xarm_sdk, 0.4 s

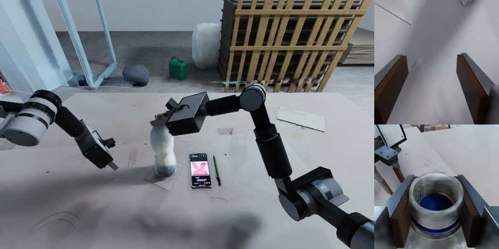R 579 95 271, 28 86 -43, 95 -31 0, 25. L 526 261 121, 17 -20 -96, -77 -64 0, 37. Base. Head 0 39. Camera 128 0 621, 77 0 -63, 0 -100 0
right.set_servo_cartesian([578.5, 95.4, 271.3, -179.5, -64.7, 71.4])
right.set_gripper_position(292)
left.set_servo_cartesian([525.7, 261.1, 121.4, 179.9, -15.2, -50.1])
left.set_gripper_position(427)
base.move(0.0, 0.0, 0.0)
head.move(-0.1, 39.0)

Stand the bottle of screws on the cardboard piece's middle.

right.set_servo_cartesian([578.4, 95.5, 267.7, -179.6, -64.7, 71.5])
right.set_gripper_position(0)
left.set_gripper_position(416)
head.move(0.0, 38.9)
